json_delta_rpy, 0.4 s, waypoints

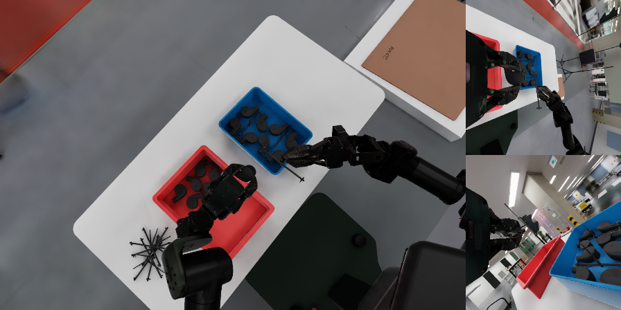R 422 -130 228, 68 73 -9, -55 43 -72, 3. L 473 -10 281, 2 -78 -63, -100 4 -8, 38. Camera 401 112 1098, 16 -16 -97, -75 -66 -2

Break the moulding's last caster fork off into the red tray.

{"right": {"rotation": {"roll": -0.1, "pitch": 0.0, "yaw": 0.0}, "grip": 0.00}, "left": {"position": {"x": 35.4, "y": 117.3, "z": -81.3}, "rotation": {"roll": 25.6, "pitch": 2.1, "yaw": 5.6}, "grip": 0.29}}
